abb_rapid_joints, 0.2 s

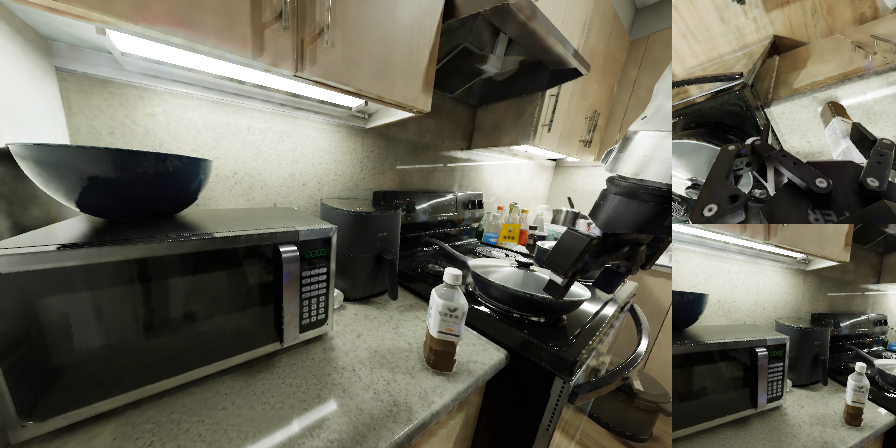R joints -7 -49 5 -167 -2 131 18, 337 -32 234, 21 -11 -97, 32 94 -4, 88. Camera 265 422 383, 85 -48 -21, -48 -87 5
MoveAbsJ [-6.7,-49.2,4.9,-167.4,-2.2,131.3,17.8], vmax, fine, tool0;
g_MoveTo 87.6;

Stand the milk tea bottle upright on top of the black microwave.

MoveAbsJ [-5.5,-51.3,12.2,-171.4,-1.2,141.3,27.2], vmax, fine, tool0;
